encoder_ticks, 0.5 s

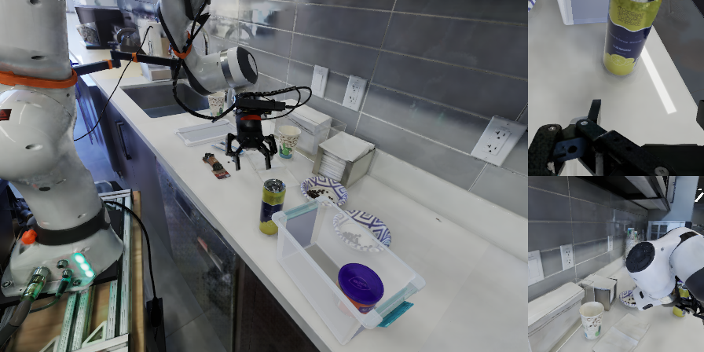R joints 3 12 24 -130 -42 104 -38, 425 53 112, -10 -72 -69, -99 4 10, 88. Camera 188 -511 514, 36 74 -56, 92 -38 9
2086,2185,2321,571,1569,3233,1617,88

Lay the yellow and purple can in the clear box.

2093,2196,2297,570,1500,3195,1686,88
